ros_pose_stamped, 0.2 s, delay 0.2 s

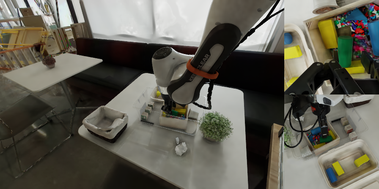R 527 -28 65, 1 -31 -95, -8 95 -31, 44. Camera 270 473 542, 56 -61 -56, -77 -64 -7
pose: {position: {x: 0.5270, y: -0.0278, z: 0.0652}, orientation: {x: 0.038, y: -0.987, z: 0.158, w: 0.002}}
gripper: {position: 0.0439}

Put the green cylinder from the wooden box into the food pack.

pose: {position: {x: 0.5318, y: -0.0293, z: 0.0650}, orientation: {x: 0.036, y: -0.986, z: 0.164, w: 0.002}}
gripper: {position: 0.0431}
